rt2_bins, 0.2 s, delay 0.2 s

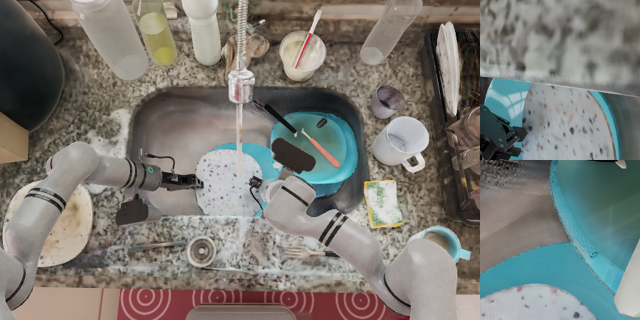R 425 -51 18, 29 9 -95, -43 -88 -21, 0. L 416 113 63, 8 -60 -80, -5 80 -60, 8. Camera 223 3 909, 29 1 -96, 1 -100 0

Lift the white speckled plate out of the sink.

0 123 118 152 128 128 128 255 128 128 128 127 128 128 255
